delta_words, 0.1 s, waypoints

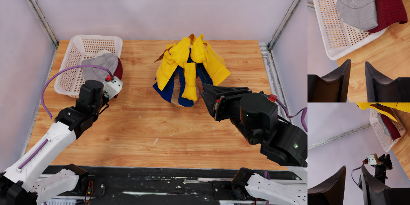R 139 572 365, -31 31 90, -7 93 -35, 25. L -255 768 472, -6 54 84, 66 65 -37, 23. Camera 962, -2 87 50, 100 2 0

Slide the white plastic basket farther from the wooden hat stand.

R right 0 tipaway 0 open 1 L right 9 down 13 away 11 cw 1 tipleft 3 open 1
